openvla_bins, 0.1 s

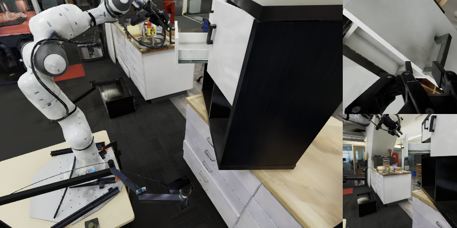R -17 -471 988, 71 38 59, -58 -16 80, 34. Camera 843, 2 -77 -64

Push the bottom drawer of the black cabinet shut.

129 137 134 136 135 131 100
